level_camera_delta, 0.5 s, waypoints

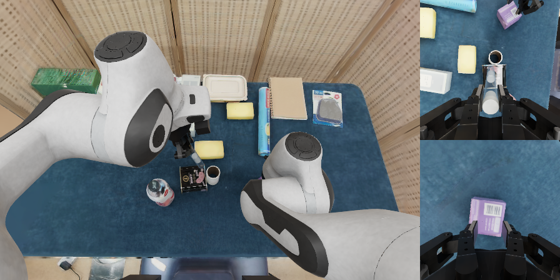R 193 742 157, 2 100 -3, -72 -1 -70, 36. L -47 543 221, 19 98 -2, 8 -3 -100, 20. Camera 850, 1 92 39, 100 -2 0

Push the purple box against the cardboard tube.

R519501485504512501501 L551491479504493512480
